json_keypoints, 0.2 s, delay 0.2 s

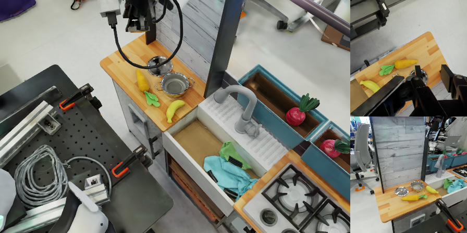R 496 99 372, -13 42 -90, 43 84 33, 34. Camera 248 -392 881, 30 37 -88, 78 -63 0
{"arm": {"points": [511.9, 48.6, 480.1, 484.8, 76.3, 363.5, 507.7, 121.3, 381.1]}}

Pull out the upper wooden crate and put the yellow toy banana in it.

{"arm": {"points": [524.5, 12.0, 424.6, 493.9, 57.8, 314.6, 528.6, 94.2, 333.2]}}
